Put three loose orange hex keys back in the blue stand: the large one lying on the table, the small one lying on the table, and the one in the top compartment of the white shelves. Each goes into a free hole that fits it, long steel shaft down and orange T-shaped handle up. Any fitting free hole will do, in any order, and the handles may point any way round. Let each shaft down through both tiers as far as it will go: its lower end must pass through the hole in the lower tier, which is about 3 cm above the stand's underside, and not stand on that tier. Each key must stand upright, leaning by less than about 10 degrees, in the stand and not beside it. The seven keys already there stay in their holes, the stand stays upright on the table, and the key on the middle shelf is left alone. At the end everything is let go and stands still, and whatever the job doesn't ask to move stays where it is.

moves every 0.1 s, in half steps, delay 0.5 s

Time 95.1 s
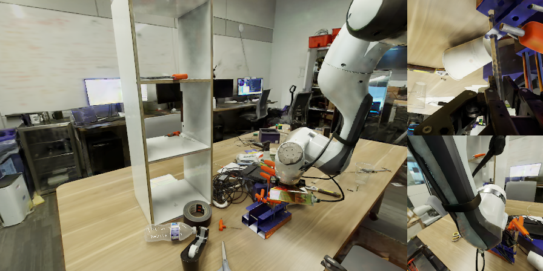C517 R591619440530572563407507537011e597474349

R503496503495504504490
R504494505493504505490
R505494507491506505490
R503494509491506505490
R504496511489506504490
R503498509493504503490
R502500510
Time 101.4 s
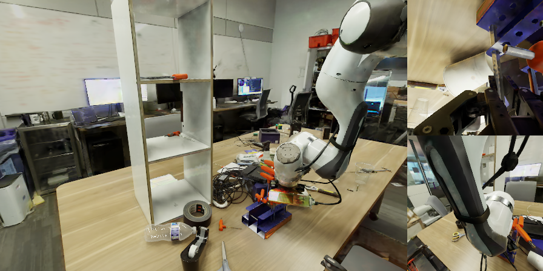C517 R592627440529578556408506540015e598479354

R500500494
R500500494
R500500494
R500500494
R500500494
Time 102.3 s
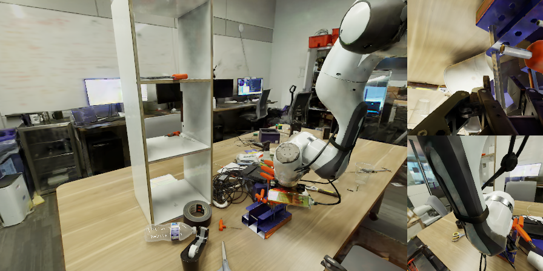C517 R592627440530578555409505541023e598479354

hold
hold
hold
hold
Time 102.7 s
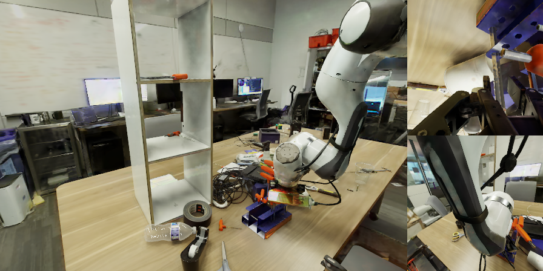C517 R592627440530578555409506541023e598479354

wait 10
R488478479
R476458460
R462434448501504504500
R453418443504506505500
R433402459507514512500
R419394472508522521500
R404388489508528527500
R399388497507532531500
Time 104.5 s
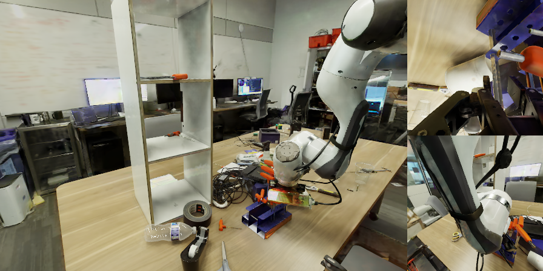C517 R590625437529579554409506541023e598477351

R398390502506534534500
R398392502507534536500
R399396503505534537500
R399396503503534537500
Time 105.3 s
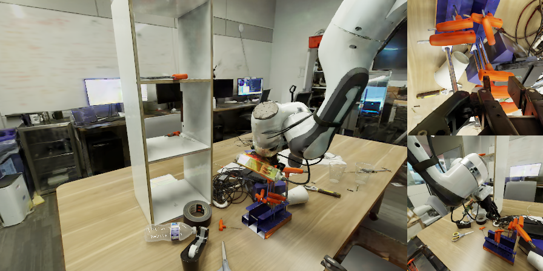C517 R564595433522583551425481564023e593462330

R397394515496530540500
R399394514493530539500
R400392512489530540500
R402390511487528541500
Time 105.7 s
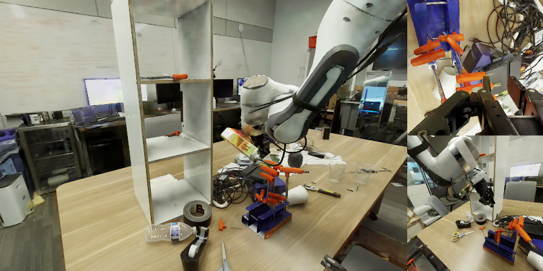C517 R547577432511587547446465577023e592458320

R402388511487528541500
R401386509486526542500
R403384508484526542500
R402380506484524542500
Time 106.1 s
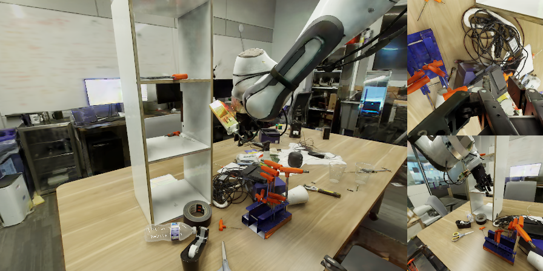C517 R534562434499589546464457583023e591457314

R403378508484524542500
R404376510483524545500
R405376514481526546500
R404376517481528547500
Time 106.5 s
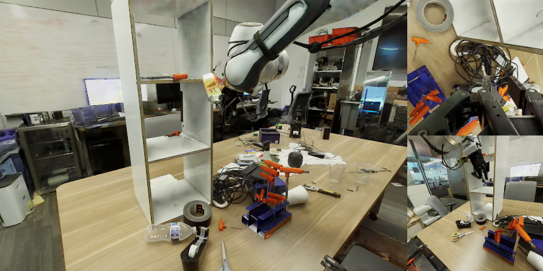C517 R520544435484589543486455588023e590456310

R405378525481528547500
R404382529480526550500
R403386543478524551500
R404390553479524553500
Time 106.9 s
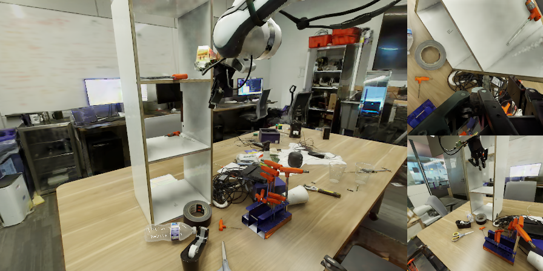C517 R507525436469585542505458590023e590456309

R403394566479520553500
R402394575480518554500
R421428563483514540500
R443462549486510526500
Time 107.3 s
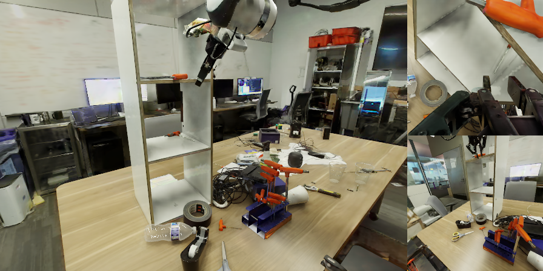C517 R496505438454577543525464590023e589456310

R459490534489506517500
R468500523490504512500
R472502517491504510500
R475502514490504508500
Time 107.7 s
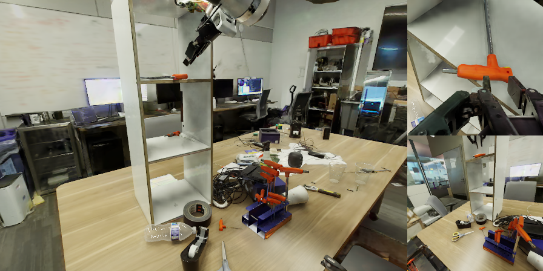C517 R485487444440567544540477589023e588458316

R481502511492504507500
R489500511495502504500
R496500508
hold
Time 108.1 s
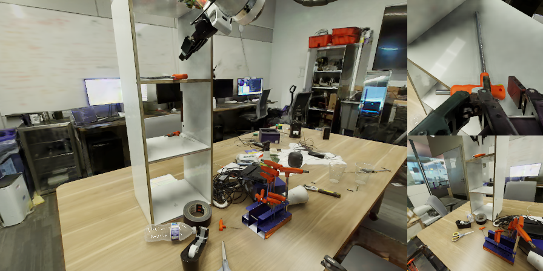C517 R482484447437564544543481588023e586460321

hold
R505500496
R505502496
R505502496
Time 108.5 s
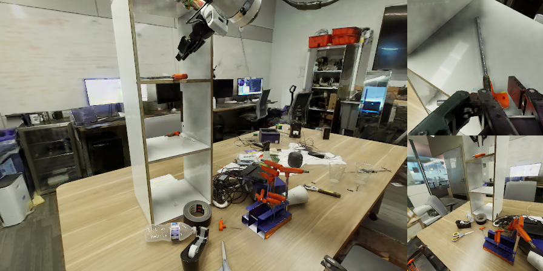C517 R479485449435563543544486588023e586460323

R505502496
R505502496
R505502496
R505500496
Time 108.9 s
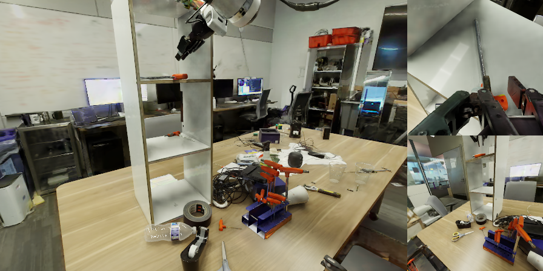C517 R479484450435563543545486588023e585461324

R505500496
R503500497
R503500497
hold
R502504499
R502504499
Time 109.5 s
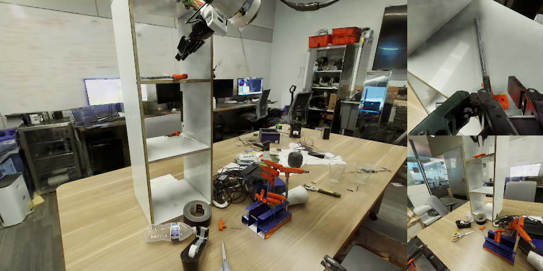C517 R479484449435563542544486589023e585461324

R502504499
R479524508500496500500
R459542517500492500500
R458540518500492500500
R445546529501490502500
R439540536503490503500
R439528538504490505500
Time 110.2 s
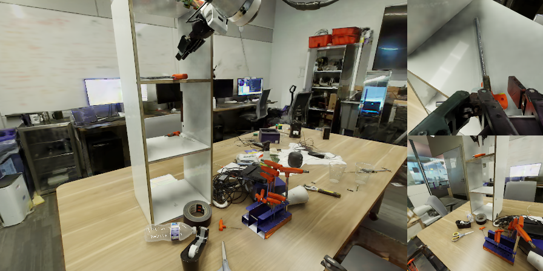C517 R479484449435563543544485589023e585461324

R440524539505490507500
R446520539505492507500
R452514537507492506500
R457512533507494506500
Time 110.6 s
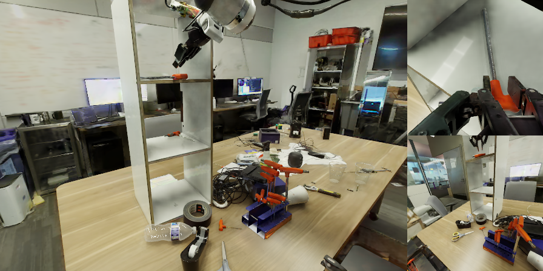C517 R475492449436566539541486590023e584462327

R462508531507496508500
R466506528507496508500
R469504526507496506500
R470504524507496506500
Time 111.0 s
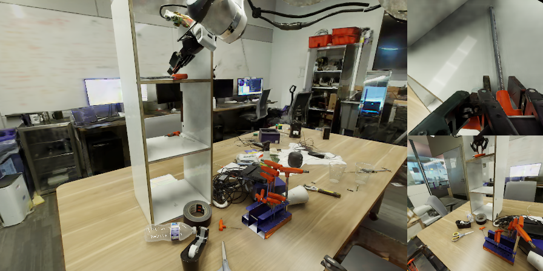C517 R469498452435567536538487592023e581466333

R471504526507496506500
R472506523505498507500
R474506522504498505500
R478506521504498505500
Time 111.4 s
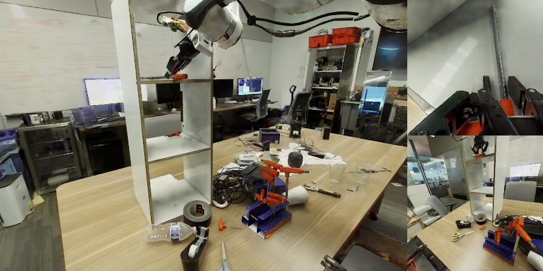C517 R467501453435566536538487592023e580468336

R479506518504498505500
R483506517504498505500
R483506517
R485506516
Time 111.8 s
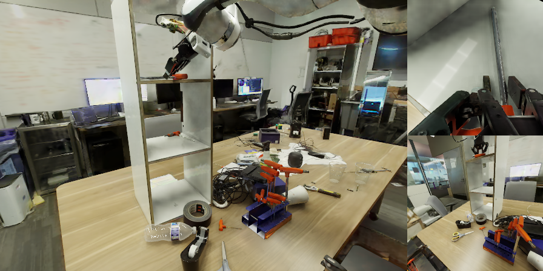C517 R465501454434566537537486592023e579469337

R490508512
R494508507
R499508503
R502508499
